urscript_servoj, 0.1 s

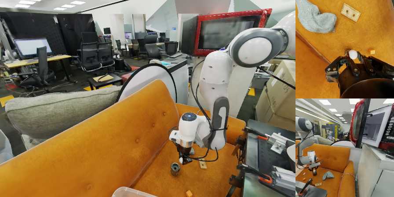R joints 8 63 0 -118 -36 181 -12, 451 116 172, -1 1 -100, -81 59 1, 35. Camera 318 593 884, 55 -67 -49, -79 -61 -4
servoj([0.1321, 1.1054, 0.0059, -2.0607, -0.6243, 3.1623, -0.2012])
rq_move(151)

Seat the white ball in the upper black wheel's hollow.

servoj([0.1463, 1.1264, 0.0468, -1.9648, -0.6437, 3.0729, -0.2676])
rq_move(181)
